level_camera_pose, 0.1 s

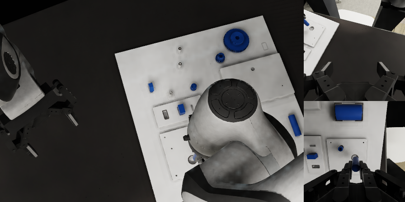R 99 926 182, -4 100 -3, 28 -2 -96, 15. L -184 828 193, 30 88 -37, -77 0 -64, 85. Camera 1017, 0 95 30, 100 0 0
R525731296496600497528498404015 L454707298530588463423500436085

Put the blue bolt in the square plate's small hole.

R524732295495600497528498404000
